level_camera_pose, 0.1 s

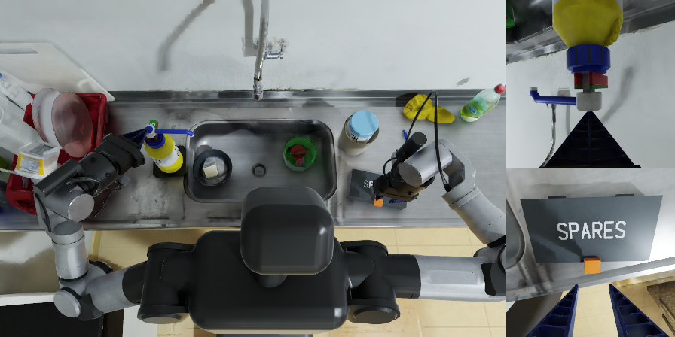R 406 1000 248, 0 100 0, 98 0 -21, 41. L -302 830 402, 44 44 78, -87 0 49, 0. Camera 1218, 0 94 33, 100 0 0
R602750312500600500598500479041 L425707351544544578413500549000

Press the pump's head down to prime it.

R602750312499600500598500479042 L425709350544545577413500550000
